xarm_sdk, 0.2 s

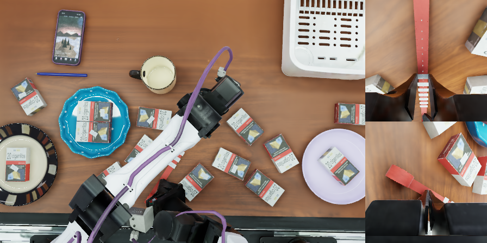R 172 55 18, 38 64 -67, 86 1 50, 0. L 332 -46 23, 13 -9 -99, -54 -84 0, 19. Camera 278 -22 844, 8 2 -100, 0 -100 -2
right.set_servo_cartesian([171.5, 54.7, 18.5, 142.9, -33.5, 113.3])
right.set_gripper_position(0)
left.set_servo_cartesian([332.5, -46.3, 22.5, 179.7, -9.1, -32.9])
left.set_gripper_position(183)

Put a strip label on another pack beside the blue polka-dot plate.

right.set_gripper_position(6)
left.set_servo_cartesian([343.5, -53.9, 52.7, 179.3, -12.5, -32.8])
left.set_gripper_position(59)
